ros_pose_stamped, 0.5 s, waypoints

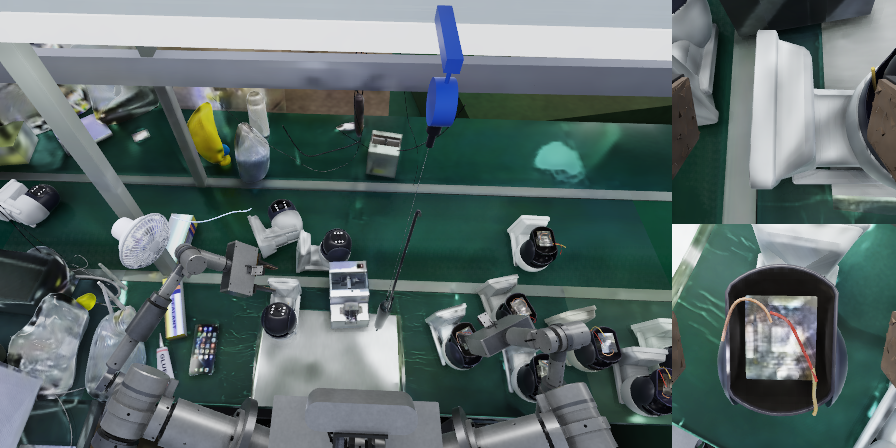R 299 -349 240, 36 19 -91, 47 -88 0, 78. L 458 254 200, 13 -67 -73, -98 1 -18, 64. Camera -103 36 1376, 55 2 -83, 4 -100 1
right_pose: {position: {x: 0.2988, y: -0.3490, z: 0.2401}, orientation: {x: -0.949, y: -0.235, z: -0.204, w: 0.050}}
right_gripper: {position: 0.0780}
left_pose: {position: {x: 0.4579, y: 0.2545, z: 0.2000}, orientation: {x: 0.631, y: -0.684, z: 0.311, w: 0.193}}
left_gripper: {position: 0.0638}

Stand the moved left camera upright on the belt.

right_pose: {position: {x: 0.2987, y: -0.3491, z: 0.2401}, orientation: {x: -0.949, y: -0.235, z: -0.204, w: 0.050}}
left_pose: {position: {x: 0.4649, y: 0.2370, z: 0.1381}, orientation: {x: 0.630, y: -0.687, z: 0.306, w: 0.194}}
left_gripper: {position: 0.0633}
